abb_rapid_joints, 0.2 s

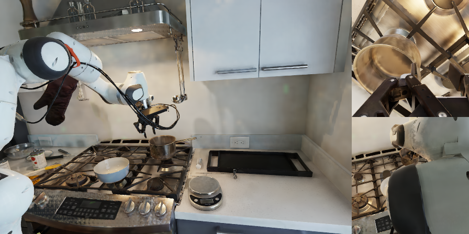R joints 23 21 -10 -102 8 138 -57, 683 183 239, 22 9 -97, -90 41 -17, 50. Camera -12 -566 587, 75 61 -25, 61 -79 -8
MoveAbsJ [23.3,20.6,-9.7,-102.2,8.3,137.5,-57.4], vmax, fine, tool0;
g_MoveTo 49.9;

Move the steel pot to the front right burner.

MoveAbsJ [27.5,26.9,-11.6,-91.1,5.3,130.8,-41.4], vmax, fine, tool0;
g_MoveTo 50.0;
